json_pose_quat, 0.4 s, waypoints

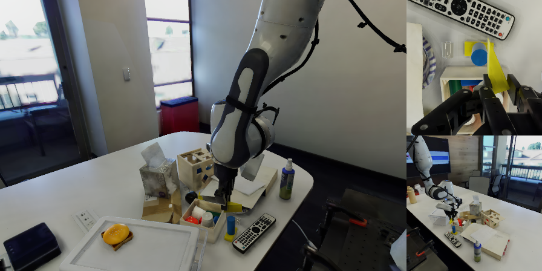R 482 30 148, 0 -2 -100, -26 97 -2, 25. Camera 149 530 629, 60 -71 -37, -77 -63 -3
{"arm": {"position": [0.482, 0.030, 0.148], "rotation": [0.003, 0.131, -0.991, 0.009], "gripper": 0.025}}

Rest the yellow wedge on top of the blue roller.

{"arm": {"position": [0.486, 0.018, 0.130], "rotation": [-0.002, 0.137, -0.991, 0.006], "gripper": 0.000}}
